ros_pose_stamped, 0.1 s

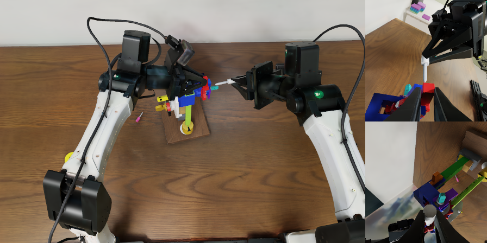R 415 -107 299, 51 61 -60, -68 -15 -72, 11. L 410 -17 317, 9 -95 -29, -90 -20 38, 13. Camera 50 42 932, 38 -1 -93, -3 -100 0
right_pose: {position: {x: 0.4154, y: -0.1075, z: 0.2986}, orientation: {x: -0.756, y: 0.480, z: -0.057, w: 0.441}}
right_gripper: {position: 0.0107}
left_pose: {position: {x: 0.4102, y: -0.0168, z: 0.3171}, orientation: {x: 0.691, y: -0.410, z: 0.351, w: 0.481}}
left_gripper: {position: 0.0132}

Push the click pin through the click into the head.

right_pose: {position: {x: 0.4154, y: -0.1076, z: 0.2984}, orientation: {x: -0.756, y: 0.480, z: -0.056, w: 0.441}}
right_gripper: {position: 0.0000}
left_pose: {position: {x: 0.4074, y: -0.0190, z: 0.3221}, orientation: {x: 0.662, y: -0.459, z: 0.402, w: 0.434}}
left_gripper: {position: 0.0000}
